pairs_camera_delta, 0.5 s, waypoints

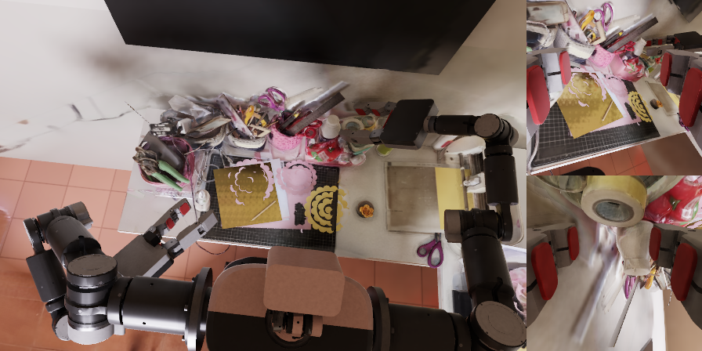R 283 -171 1252, -61 -13 78, -51 82 -26, 87. L -181 97 1093, 64 -60 48, 71 23 -66, 106. Camera 1296, 1 -33 -94

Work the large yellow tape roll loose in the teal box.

R: position x=+3 y=+8 z=+29 rotation rx=+0.0 ry=-1.6 rz=+1.1 grip=-1 | L: position x=-1 y=-2 z=+0 rotation rx=+0.2 ry=-0.1 rz=-0.1
